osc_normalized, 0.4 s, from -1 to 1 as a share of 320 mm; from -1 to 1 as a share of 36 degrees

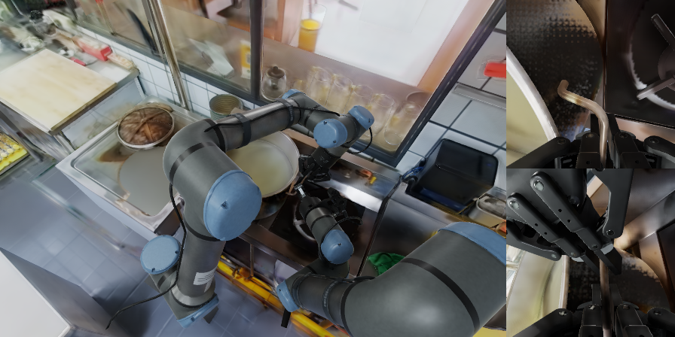R 430 73 194, 65 62 -43, 0 -57 -82, 9. L 468 72 191, -31 30 -90, 1 -95 -33, 9. Camera -88 -62 1006, 50 31 -81, 53 -85 0

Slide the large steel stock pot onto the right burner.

[0.000, -0.011, 0.000, 0.000, 0.000, 0.000, 1.00, 0.001, -0.015, 0.005, -0.002, -0.003, -0.001, 1.00]
